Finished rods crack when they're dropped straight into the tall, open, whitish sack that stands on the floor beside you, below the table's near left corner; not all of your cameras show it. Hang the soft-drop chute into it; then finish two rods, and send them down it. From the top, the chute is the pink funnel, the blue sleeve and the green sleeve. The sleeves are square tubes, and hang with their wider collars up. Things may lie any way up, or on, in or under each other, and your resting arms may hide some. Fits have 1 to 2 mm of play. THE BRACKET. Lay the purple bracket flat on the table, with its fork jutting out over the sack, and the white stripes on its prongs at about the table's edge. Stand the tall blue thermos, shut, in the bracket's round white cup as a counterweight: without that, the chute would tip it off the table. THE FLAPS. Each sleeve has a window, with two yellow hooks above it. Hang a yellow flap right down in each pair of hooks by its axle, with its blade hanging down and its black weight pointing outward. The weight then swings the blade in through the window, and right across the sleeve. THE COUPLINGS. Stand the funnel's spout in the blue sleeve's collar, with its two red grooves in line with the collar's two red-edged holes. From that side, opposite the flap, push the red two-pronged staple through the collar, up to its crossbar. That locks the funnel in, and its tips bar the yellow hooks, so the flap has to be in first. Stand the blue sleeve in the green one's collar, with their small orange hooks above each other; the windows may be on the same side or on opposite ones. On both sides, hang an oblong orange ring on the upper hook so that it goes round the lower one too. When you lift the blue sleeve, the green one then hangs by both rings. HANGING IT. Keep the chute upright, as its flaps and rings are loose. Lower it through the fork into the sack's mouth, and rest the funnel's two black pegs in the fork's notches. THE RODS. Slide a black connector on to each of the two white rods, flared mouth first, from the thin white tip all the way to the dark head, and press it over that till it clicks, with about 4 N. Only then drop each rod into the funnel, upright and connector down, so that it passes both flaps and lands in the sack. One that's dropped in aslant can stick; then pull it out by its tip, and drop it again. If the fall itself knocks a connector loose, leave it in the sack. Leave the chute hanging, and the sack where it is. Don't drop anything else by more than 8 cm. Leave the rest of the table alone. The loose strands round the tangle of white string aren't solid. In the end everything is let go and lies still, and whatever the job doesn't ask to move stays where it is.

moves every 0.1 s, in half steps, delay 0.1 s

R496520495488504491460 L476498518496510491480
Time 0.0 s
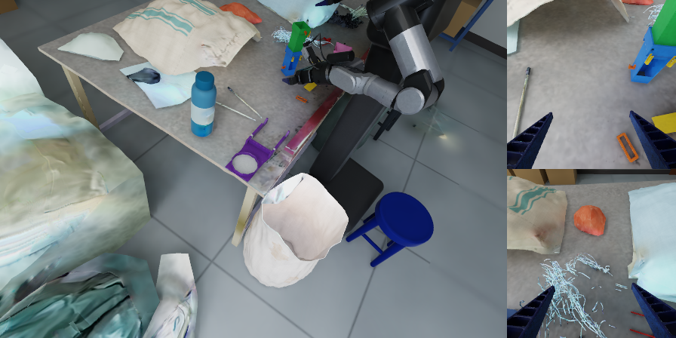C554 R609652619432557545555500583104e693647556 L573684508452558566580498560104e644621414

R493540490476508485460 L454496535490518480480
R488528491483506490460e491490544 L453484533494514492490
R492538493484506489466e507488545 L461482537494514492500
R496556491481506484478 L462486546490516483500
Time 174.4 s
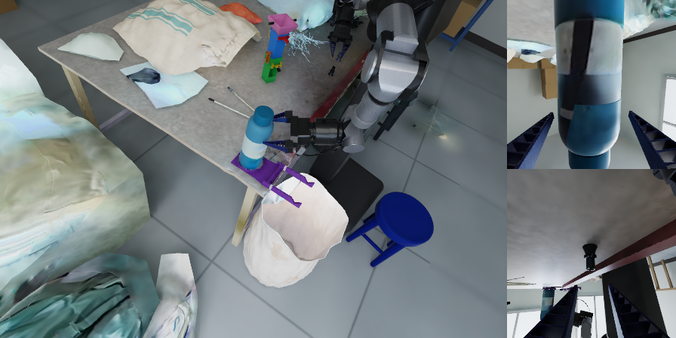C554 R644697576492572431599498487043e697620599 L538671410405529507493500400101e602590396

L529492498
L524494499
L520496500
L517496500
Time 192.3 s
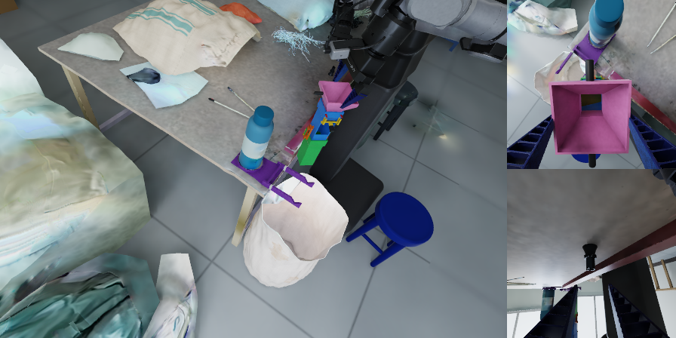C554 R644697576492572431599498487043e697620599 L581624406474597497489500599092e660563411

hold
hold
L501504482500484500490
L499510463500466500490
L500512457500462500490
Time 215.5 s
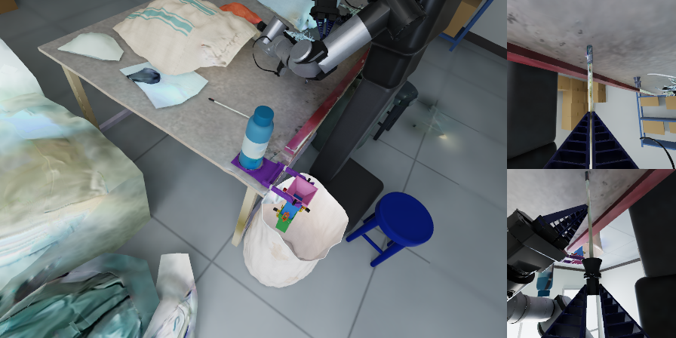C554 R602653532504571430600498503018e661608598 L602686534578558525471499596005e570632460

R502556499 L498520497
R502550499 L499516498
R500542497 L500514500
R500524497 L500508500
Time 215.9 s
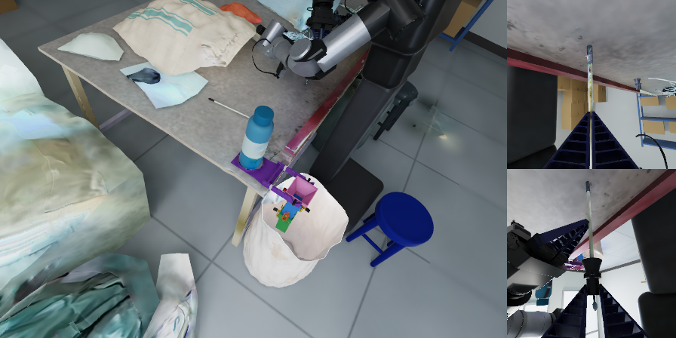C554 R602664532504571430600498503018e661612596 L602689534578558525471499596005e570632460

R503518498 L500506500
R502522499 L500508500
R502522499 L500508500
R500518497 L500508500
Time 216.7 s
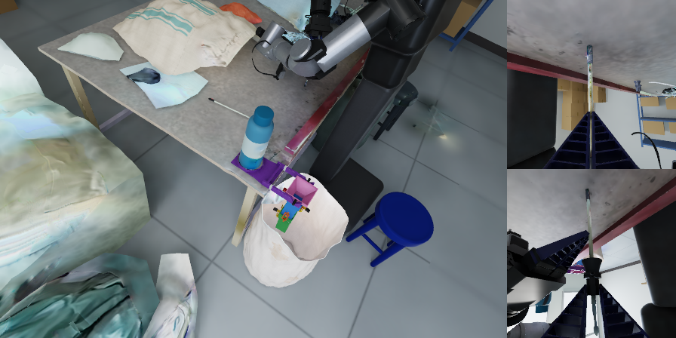C554 R602671532504571430600497503018e661616594 L602691534578558525471499596005e570632461

R500512497 L500506500
R500510497 L499504498
R502504499
hold
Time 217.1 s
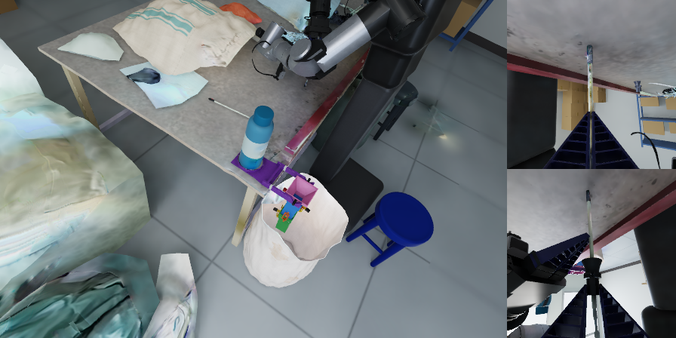C554 R602672532504571430600498503018e661616593 L602691534578558525471499596005e570632461

hold
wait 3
L500502500500500500524
L500500500500500500524
L500500500500500500516
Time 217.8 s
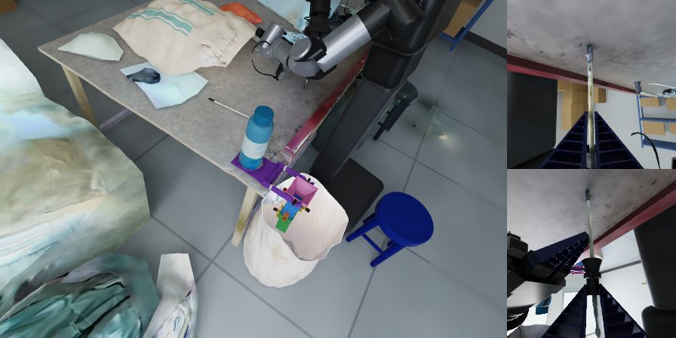C554 R602672532504571430600497503018e661616593 L602691534578558524471499596019e570632461

hold
hold
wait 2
L480484493
L458468487
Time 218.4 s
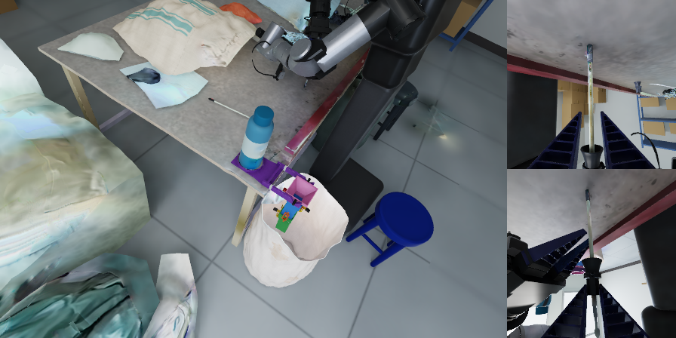C554 R602672532504571430600497503018e661617593 L601691534578558524471499596027e570632461

R500530500 L453466491
R500558500 L467474493
R501564502 L475480494
R501538502 L483486498
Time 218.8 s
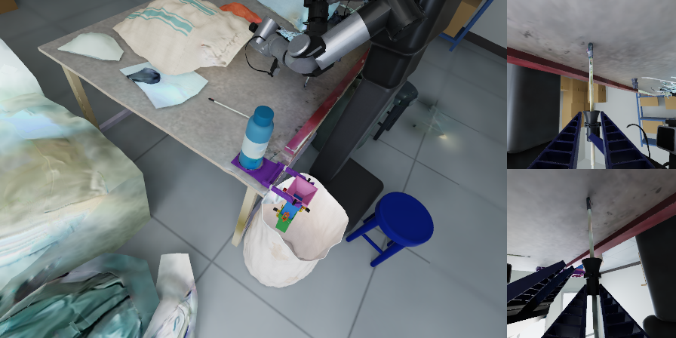C554 R602680532504571430600498503018e661619591 L593686531578558524471499596027e567628460

R500530503 L493494500e487486500
R500532503 Le488486497
R501532502
R501526502
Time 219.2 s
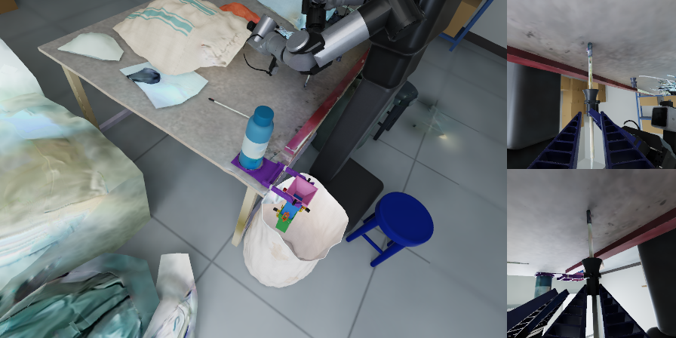C554 R602686532504571430600498503018e660621588 L592684531578558524471499596027e565626460

R498522501
R500518503
R501514502
R501514502
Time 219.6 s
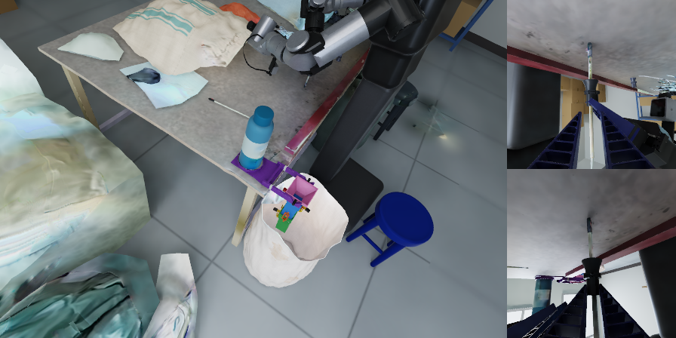C554 R602690533504571430600497503018e659622587 L592684531577558525471499596027e564626460

R500514500
R498512501
R498512501
R500508503 Le492490499
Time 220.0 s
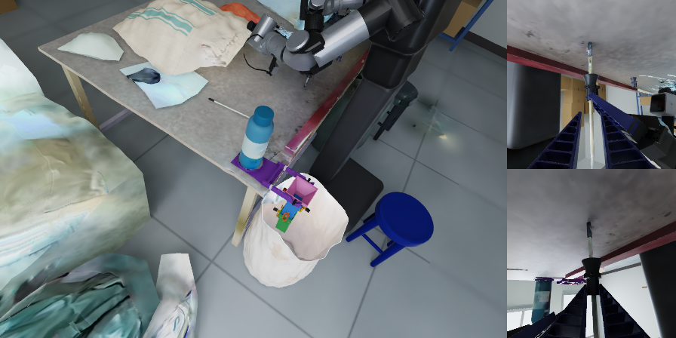C554 R602692532504571430600497503018e659623586 L592684531578558524471499596027e564626460

R501504502 Le492490499
hold
hold
hold
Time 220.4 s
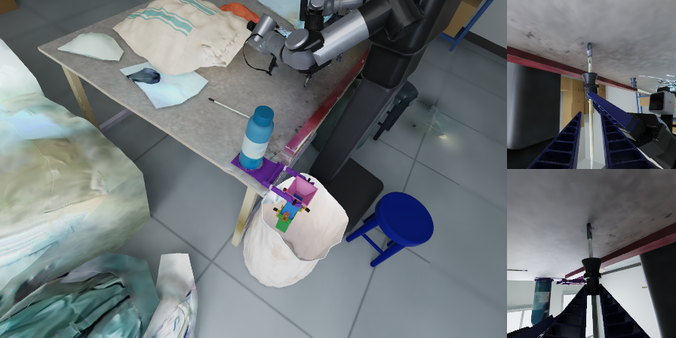C554 R602693532504571429600497503018e658623585 L592684531577558524471499596027e564625460

hold
hold
hold
hold
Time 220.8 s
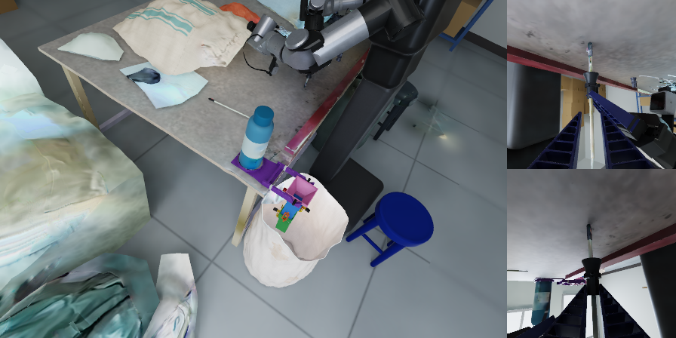C554 R602693533504571430600497503018e658623585 L592684531578558524471499596027e563625460

hold
R500516500 L516486505
R500530500 L534472509
R500534497 L543466510
R500530500 L537470509
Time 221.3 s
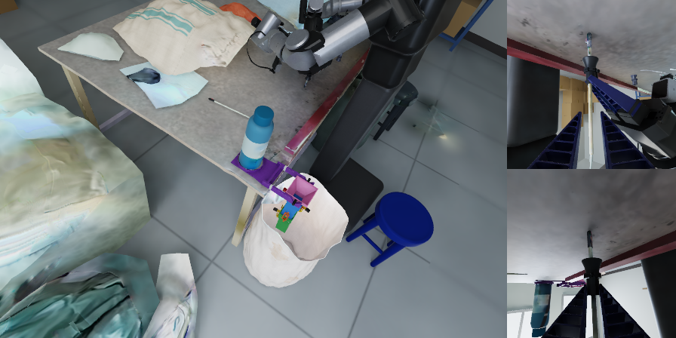C554 R602697533504571430600498503018e657624584 L596681533577558524470499596027e563625458

R500520500498500501490 L525480506500502497500
R500514500 L521486504
R499510498 L522484506
R498508497 L521486504
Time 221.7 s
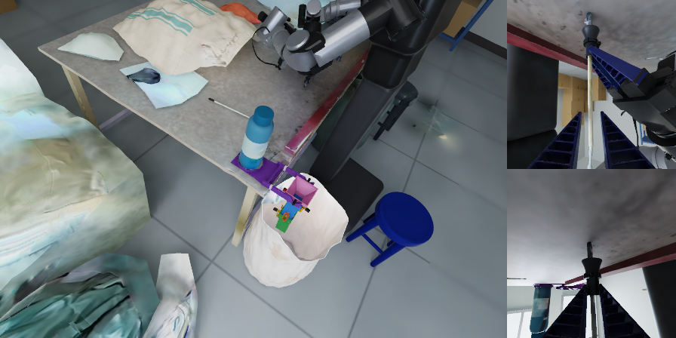C554 R602701533504571430600498503018e656625581 L601676534578558524471499596027e563625457

R498506497 L516490501
R498504497 L511494502
R499504498 L508496501
L507498500
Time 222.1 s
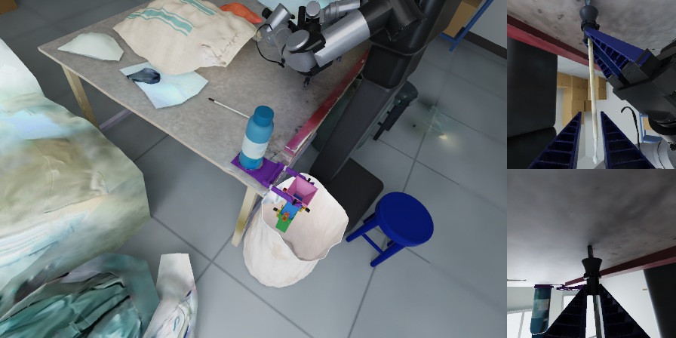C554 R602702533503571429600498503018e655625580 L604674535578557524471499596027e563625457

R499504498
R499508498
R499510498 L500504497
R498508501 L500504497
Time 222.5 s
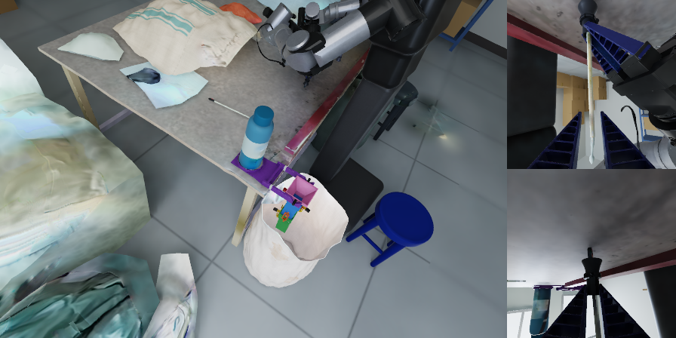C554 R602704533503571429600498503018e654625579 L605674535578557524471499596027e563625457

R498504501
hold
hold
hold
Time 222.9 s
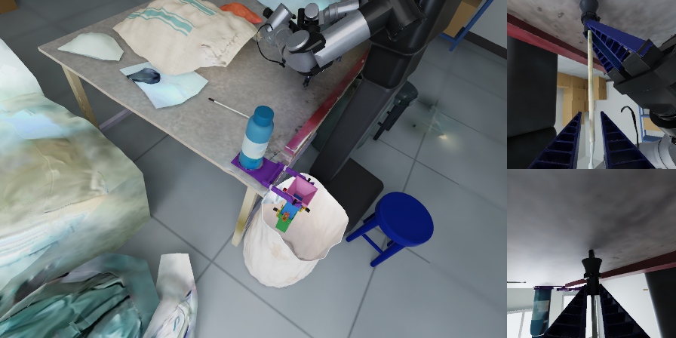C554 R602704533503571429600498503018e654625578 L605674535578557524471499596027e564625457

L500500500500500500473
L500500500500500500473
L500500500500500500487
L500500500500500500495
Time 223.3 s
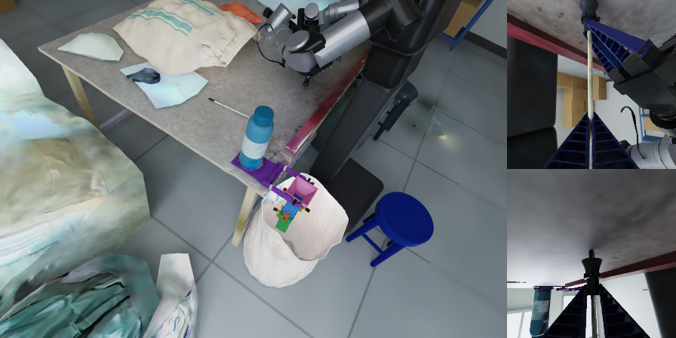C554 R602704533503571429600498503018e654625578 L605674535578557524471499596006e564625457

L500500500500500500495
L500500500500500500495
R504508502
R508514504
R510518507
R514524509
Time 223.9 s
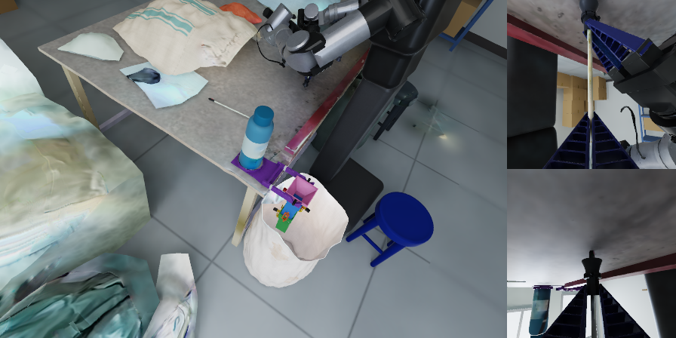C554 R602705533503570429600499503018e653625578 L605674535578557524471499596006e564625457

R514518509
R510514507
R510514507
R512514506
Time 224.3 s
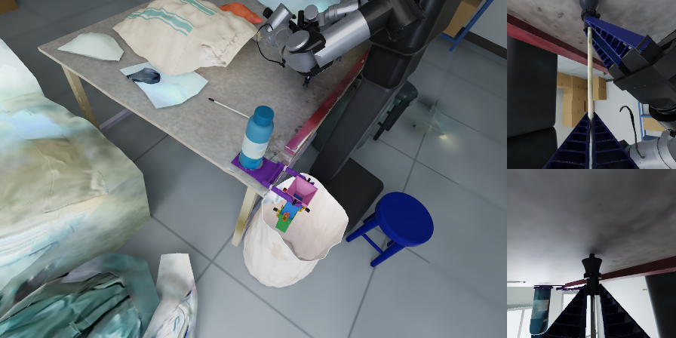C554 R602706533502570428600500503018e653626577 L605674535578557524471499596006e564625457

R505508504
R501502502
R501502502
R500496500
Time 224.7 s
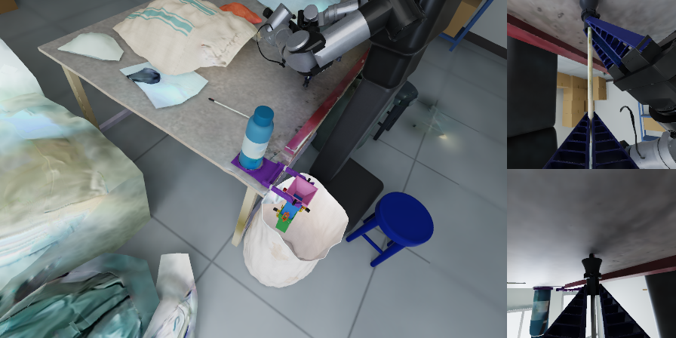C554 R602706533503570429600499503018e653625577 L605674535578557524471499596006e564625457

R499494498
R499490498
R498492497
R498490497
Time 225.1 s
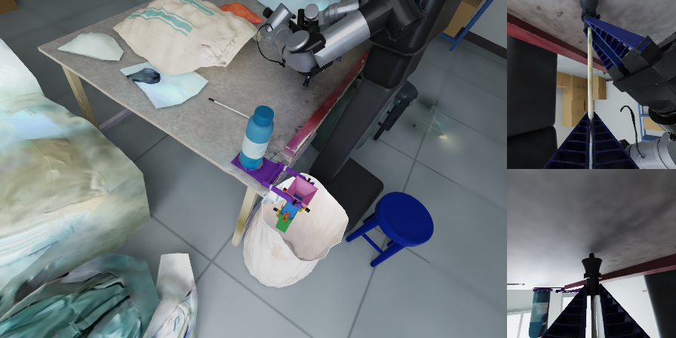C554 R602706533504571430600498503018e653625578 L605674535578557524471499596006e564625457

R498486497
R496482495
R496486495e502492513 L499504498
R495488494e500492510 L498506497
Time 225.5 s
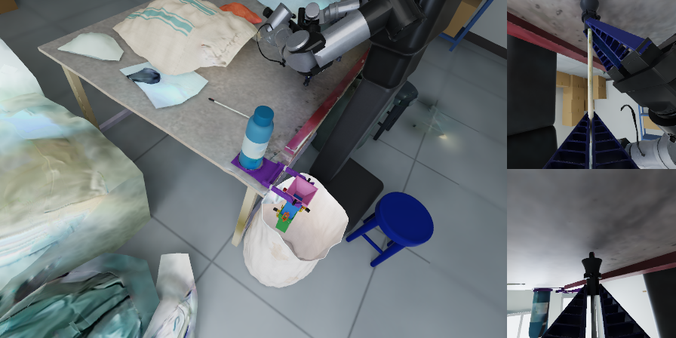C554 R603704533504571430600498503018e654625579 L605673535579557524471499596006e564625457

hold
hold
R502508503
R506516505
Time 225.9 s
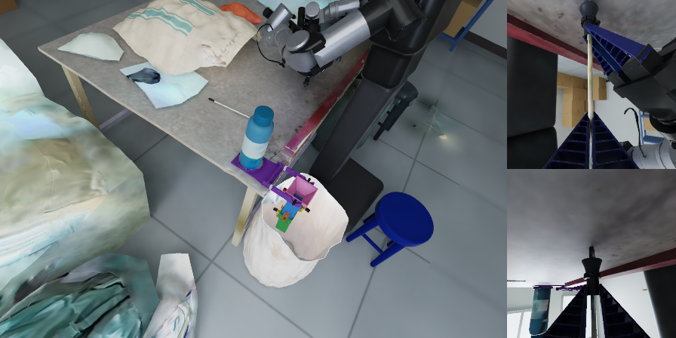C554 R602703533504571429600498503018e654624580 L605674535578557524471499596006e564625457

R510520507
R512522509
R516526511
R520530513
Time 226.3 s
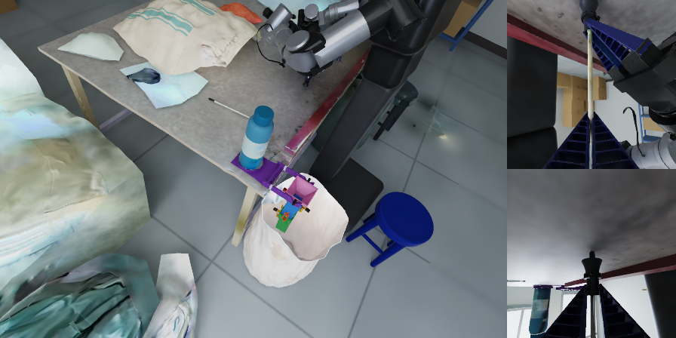C554 R603706533503570428600500503018e653625578 L605674535578557524471499596006e564625457

R516522511
R516522511505500496490
R516520511508500497490
R516520511508500497490
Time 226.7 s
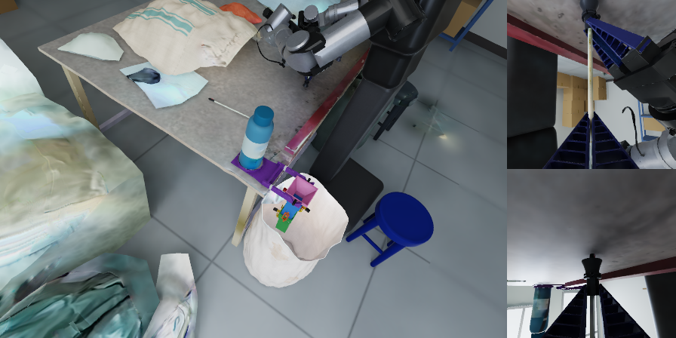C554 R603706533502569428600500503018e653625578 L605674535578557524471499596006e564625457

R509512506
R504506502
R504506502
R500500500
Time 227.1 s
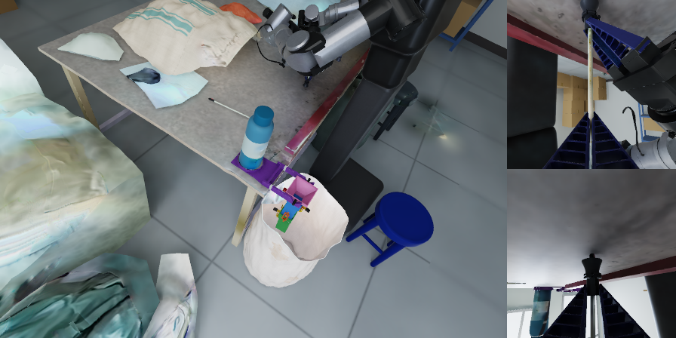C554 R603706533503571429600499503018e654625579 L605674535578557524471499596006e564625457

R497496500
R496494498
R496492498
R496488498
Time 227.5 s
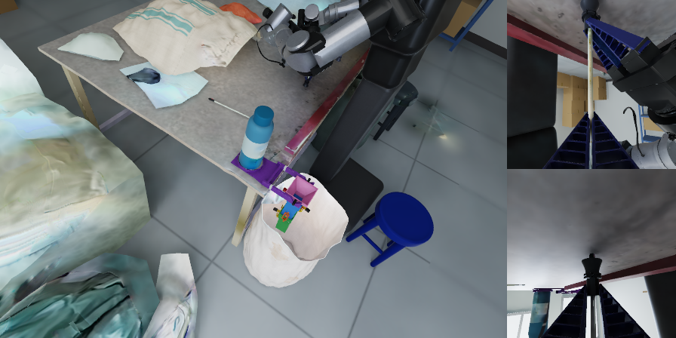C554 R603706533503572430600498503018e654625579 L605674535578557524471499596006e564625457

R496486498
R495484496
R495484494 L500504497
R495486494 L500506497
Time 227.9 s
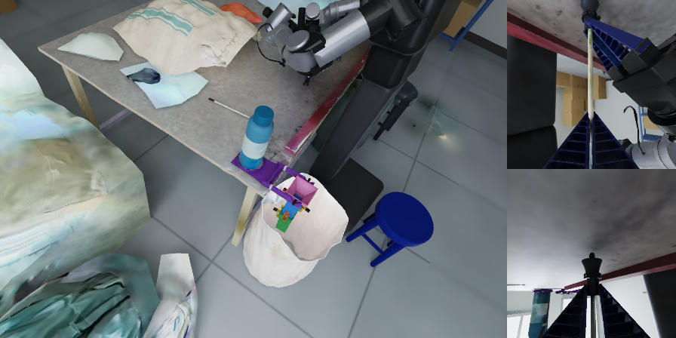C554 R603705534504572431600498503018e655624580 L605673536579557524471499596006e563625457

R494488492 L500508497
R494490492 L499508496
R494490492 L499508496
R494490492 L499508496
R494492492 L499508496
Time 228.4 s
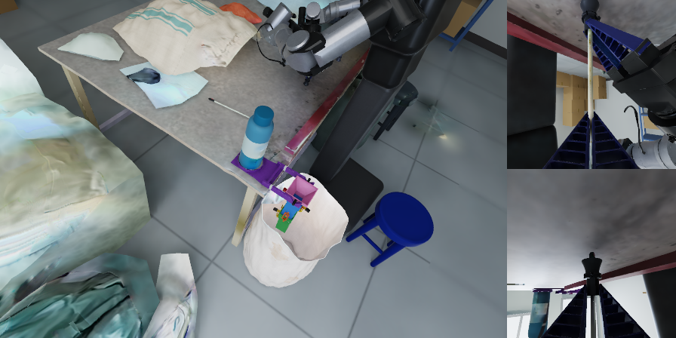C554 R603704533503572431600498503018e655624581 L605673535578557524471499596006e563625457

R500500500
R500502503
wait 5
R504508505
R508516507
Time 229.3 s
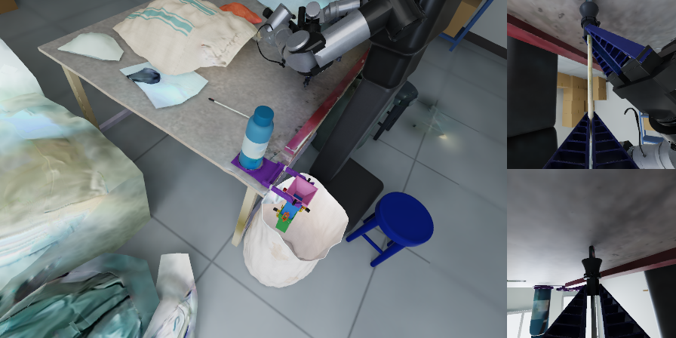C554 R602703533503571430600498503018e655624581 L605674535578557524471499596006e564625456

R512520506
R515520506
R516522508
R517528510
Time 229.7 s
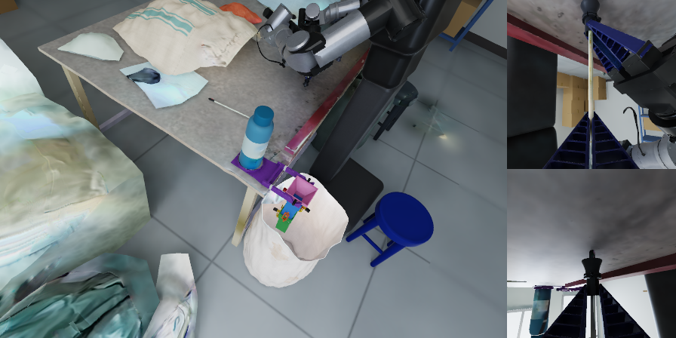C554 R602705533502571429600500503018e654625580 L605674535578557524471499596006e564625456

R521532511
R522530513
R522530513
R521528511504500495490
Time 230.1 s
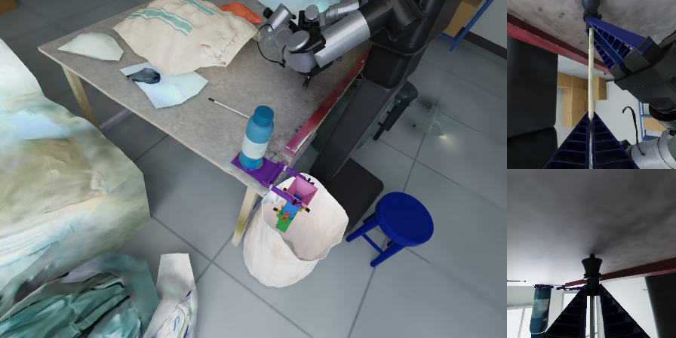C554 R603706533501569428600501503018e654625578 L605674535578557524471499596006e564625456

R521528511505500494490
R522526513506498495490
R517518510506498495490
R509510506506498495490
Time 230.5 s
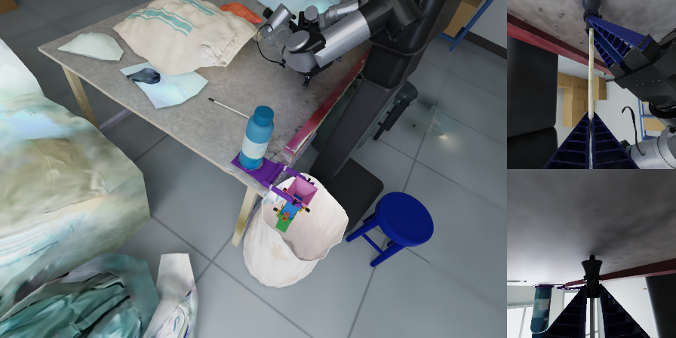C554 R603707533501569427600500502018e653625577 L605674535578557524471499596006e564625456

R504504502506498495490
R502500499
R500498500
R499494498
